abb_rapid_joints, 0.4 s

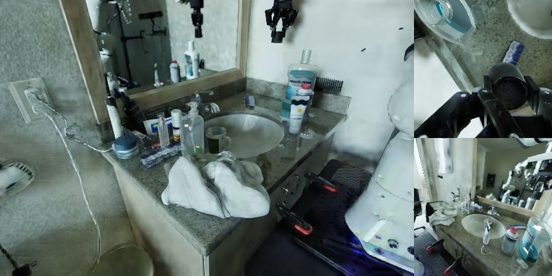R joints -20 21 -21 -75 8 96 -11, 537 -396 321, 2 1 -100, 51 86 2, 42. Camera 65 528 396, 61 -62 -50, -72 -69 -2
MoveAbsJ [-20.5,21.1,-21.0,-75.1,8.2,95.7,-11.1], vmax, fine, tool0;
g_MoveTo 42.4;

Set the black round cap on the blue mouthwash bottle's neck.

MoveAbsJ [-23.5,16.3,-19.8,-77.0,5.4,92.7,-35.1], vmax, fine, tool0;
g_MoveTo 2.1;
